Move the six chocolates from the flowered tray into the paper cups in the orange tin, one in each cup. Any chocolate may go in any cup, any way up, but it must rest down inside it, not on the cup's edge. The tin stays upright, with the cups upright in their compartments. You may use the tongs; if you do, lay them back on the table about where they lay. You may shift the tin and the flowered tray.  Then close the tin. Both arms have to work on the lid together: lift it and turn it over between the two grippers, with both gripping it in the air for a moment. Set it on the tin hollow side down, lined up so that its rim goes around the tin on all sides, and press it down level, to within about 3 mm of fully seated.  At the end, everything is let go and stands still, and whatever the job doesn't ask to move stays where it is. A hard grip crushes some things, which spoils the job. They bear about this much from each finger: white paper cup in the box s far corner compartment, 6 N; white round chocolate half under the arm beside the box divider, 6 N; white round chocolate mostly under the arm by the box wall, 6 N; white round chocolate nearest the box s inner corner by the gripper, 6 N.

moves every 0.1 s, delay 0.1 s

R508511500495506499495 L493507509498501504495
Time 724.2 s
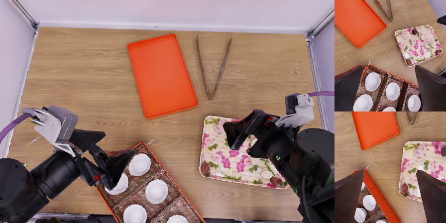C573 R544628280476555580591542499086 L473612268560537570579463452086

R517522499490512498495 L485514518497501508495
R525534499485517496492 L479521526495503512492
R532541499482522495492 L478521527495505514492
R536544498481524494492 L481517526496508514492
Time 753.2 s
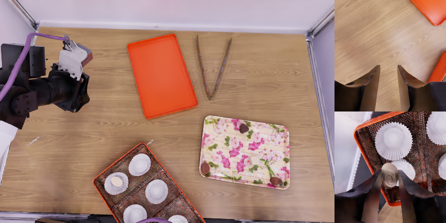C573 R496666204466592482461503592027 L441641304531581550585500448029

R485502500500503505500
R488503500500503504500
R490505500500503503500
R492506500500503503500
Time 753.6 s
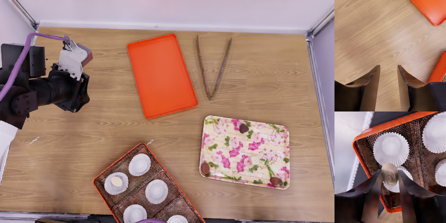C573 R493667203464591482461502592027 L441641304531581550585500448029

R492506499500502503500
R494503500500502503500
R494500501500503503500
R495498501500503502500
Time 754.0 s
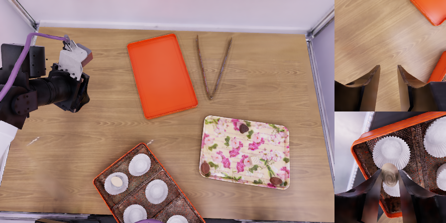C573 R493669203463591482461502592027 L441641304531581550585500448029

R496498501500503502500
R496498501500503502500
R496497501500503502500
R497497501500502502500
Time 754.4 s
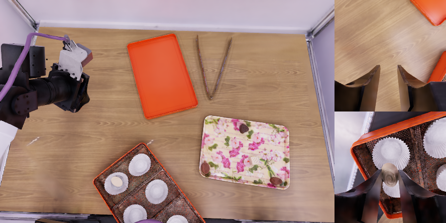C573 R492669203463591483462502592027 L441641304531581550585500448029

R498497501
R498498501
R499498501
R500498501
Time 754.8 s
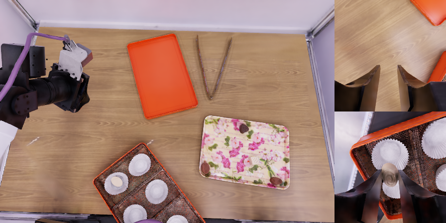C573 R492669203462591483463502593027 L441641304531581550585500448029

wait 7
R498505498
R496513497
R494519497
R493523498
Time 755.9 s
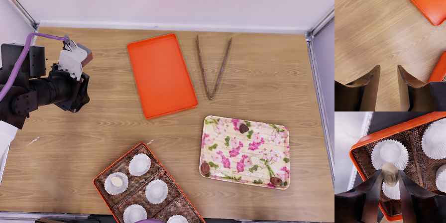C573 R492671203461590483463501593027 L441641304531581550585500448029

R493524498
R494525498
R494522498
R494519498
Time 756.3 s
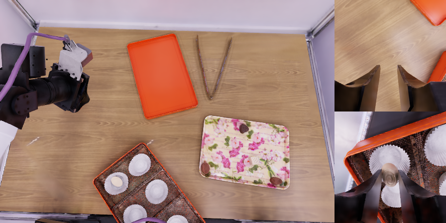C573 R491676203461590483462501593027 L441641304531581550585500448029

R495516498
R496515498
R497513498
R498511498
